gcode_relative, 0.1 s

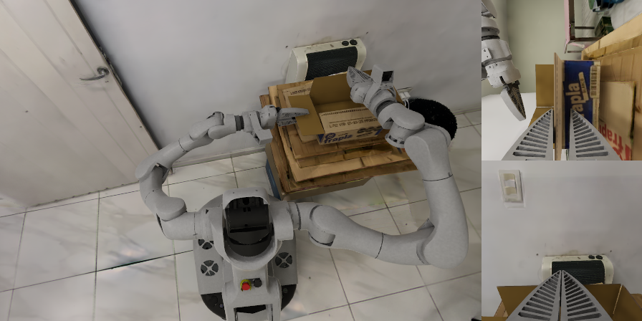R 470 -412 1070, 95 5 -31, 5 -100 1, 0. L 383 -253 947, 11 -99 -6, 1 6 -100, 24. Camera -195 30 1735, 46 -3 -89, -8 -100 -1

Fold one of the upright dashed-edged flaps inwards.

T1 G91 G1 X2.9 Y0.6 Z-2.0
T2 G91 G1 X-0.1 Y0.6 Z-0.4 A-0.6 B-0.1 C-0.1 S12.2
